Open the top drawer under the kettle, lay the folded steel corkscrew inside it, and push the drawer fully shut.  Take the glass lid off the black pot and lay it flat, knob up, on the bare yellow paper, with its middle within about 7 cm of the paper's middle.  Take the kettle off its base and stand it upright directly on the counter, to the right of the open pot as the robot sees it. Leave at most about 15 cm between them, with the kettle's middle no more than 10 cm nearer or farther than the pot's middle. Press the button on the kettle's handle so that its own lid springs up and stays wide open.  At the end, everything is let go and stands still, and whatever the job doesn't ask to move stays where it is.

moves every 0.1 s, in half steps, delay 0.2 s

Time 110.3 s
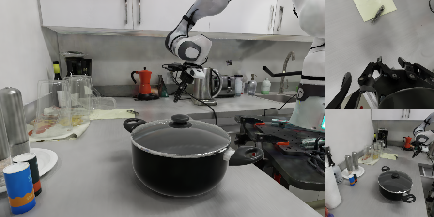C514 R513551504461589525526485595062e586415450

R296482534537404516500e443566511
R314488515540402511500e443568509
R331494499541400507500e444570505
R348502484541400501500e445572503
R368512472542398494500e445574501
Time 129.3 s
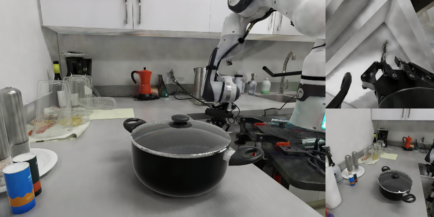C514 R574603501494600499411495545040e593437471

R487380456497456488500
R494396440497454486493
R501410426494452485493
R506432414494454485483
R507446410495456487488
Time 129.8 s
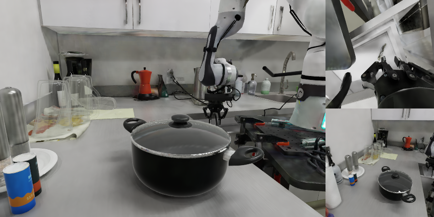C514 R569583494503600496402503521035e585418452

R507462424496466491491
R505466427496466491487
R505468427495466489487
R502470438496470491487
R497478435498472492487
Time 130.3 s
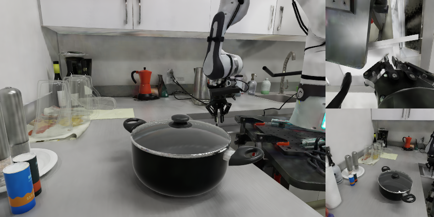C514 R571574478513599494401513494017e583409437

R495486435498472492493
R496494441498474492495
R494496456499480494500
R492502467500484498500
R491504478502488500500
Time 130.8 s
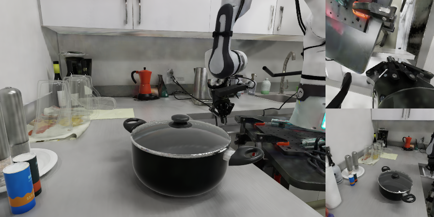C514 R572572463521598494405519475000e582405428

R490506484502490500500
R487506489502492501500
R484508493502492501500
R485508495502492501500
R483510496502492501500
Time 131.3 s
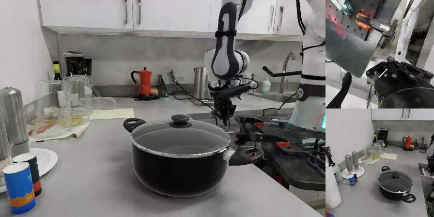C514 R573573456524597494408521467000e580405425

R482512494502492501500
R483512496505494503500
R482512502505496503500
R483512506505498503500
R482512510505498503500
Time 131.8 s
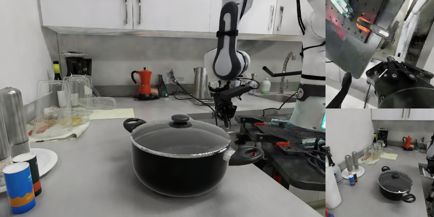C514 R573573454526596494410522463000e580405424

R482510512505500503500
R482510512505500503500
R482510512505500503500
R484510512
R488510511
R490508509
